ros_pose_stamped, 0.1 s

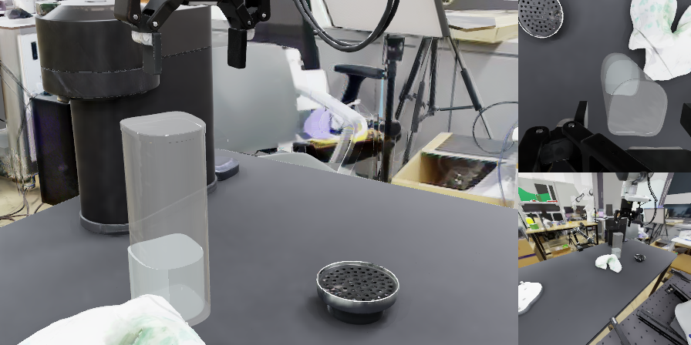R 522 -114 267, 3 4 -100, 26 96 5, 84. Camera 111 330 381, 57 -75 -34, -80 -60 0
pose: {position: {x: 0.5221, y: -0.1137, z: 0.2670}, orientation: {x: 0.133, y: 0.991, z: 0.022, w: 0.011}}
gripper: {position: 0.0835}

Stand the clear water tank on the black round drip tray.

pose: {position: {x: 0.5411, y: -0.1101, z: 0.2621}, orientation: {x: 0.142, y: 0.990, z: 0.004, w: -0.002}}
gripper: {position: 0.0840}
